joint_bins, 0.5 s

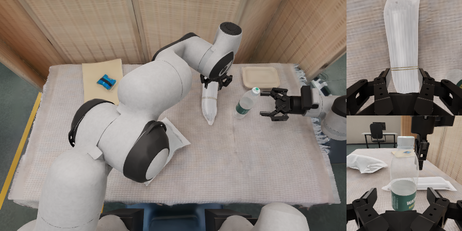R joints 77 -86 -109 -112 -10 113 -151, 508 -381 138, 19 95 -24, 98 -19 2, 85. L joints -26 50 -13 -72 10 120 -74, 609 -185 112, -2 -1 -100, -19 -98 1, 48. Camera 144 -14 873, 39 2 -92, 0 -100 -2

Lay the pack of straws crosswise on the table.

128 128 128 128 128 128 128 255 126 144 131 135 129 136 123 255
